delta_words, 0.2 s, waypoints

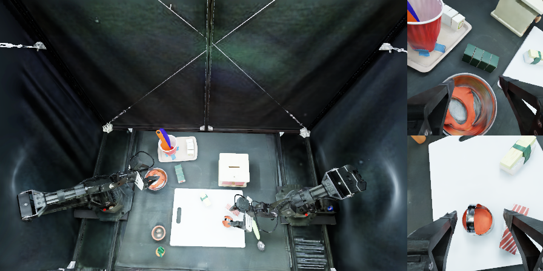R 138 1131 147, -78 62 -3, 18 26 95, 60. L -235 1099 351, 76 52 39, 58 -29 -76, 60. Camera 1221, 1 89 46, 100 -1 0

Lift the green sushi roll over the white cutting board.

L right 19 away 2 tipaway 5 cw 10 tipleft 11
